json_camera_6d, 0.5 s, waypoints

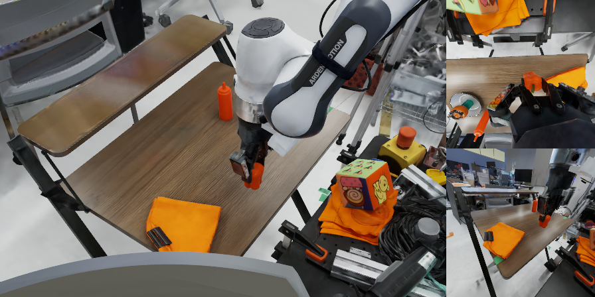R 63 48 1058, -1 71 70, -59 56 -58, 45. Camera 865, 0 -72 -69
{"arm": {"position": [0.063, 0.048, 1.058], "rotation": [0.807, 0.419, -0.416, -0.590, 0.564, -0.577], "gripper": 0.045}}

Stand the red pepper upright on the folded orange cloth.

{"arm": {"position": [-0.062, 0.093, 1.011], "rotation": [0.858, 0.358, -0.368, -0.513, 0.598, -0.615], "gripper": 0.005}}
